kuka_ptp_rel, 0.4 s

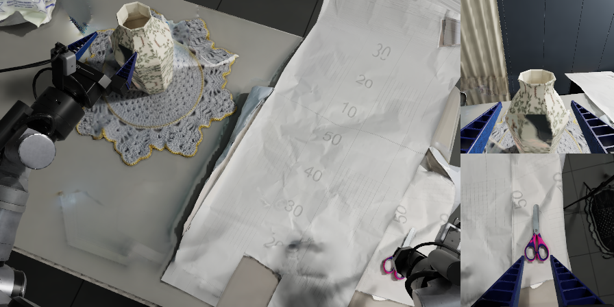R joints -33 -63 21 -112 -55 83 -43, 428 -300 93, 42 2 -91, -10 -99 -6, 40. L joints -4 43 20 -95 87 19 131, 542 457 255, 100 -7 0, -7 -100 2, 102. Camera 150 -7 1053, 32 16 -93, 43 -90 0

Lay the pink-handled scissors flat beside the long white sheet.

END
